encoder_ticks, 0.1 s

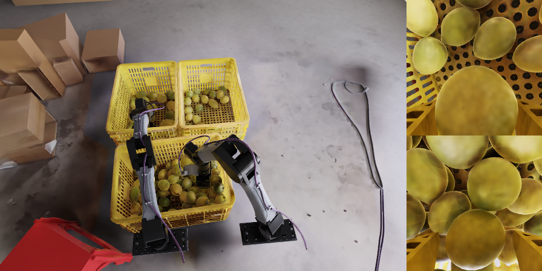R joints 39 129 72 -35 -2 -44, 280 18 113, -4 0 -100, 99 -13 -4, 72. L joints 9 171 152 -52 -10 25, 596 328 113, 28 22 -93, -22 -93 -28, 64. Camera -135 43 1158, 54 -3 -84, -8 -100 -1
2489,3520,2866,1655,2031,1547,72,2145,3997,3782,1451,1936,2337,64

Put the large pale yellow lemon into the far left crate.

2492,3520,2866,1660,2033,1550,31,2150,4050,3830,1432,1907,2346,78
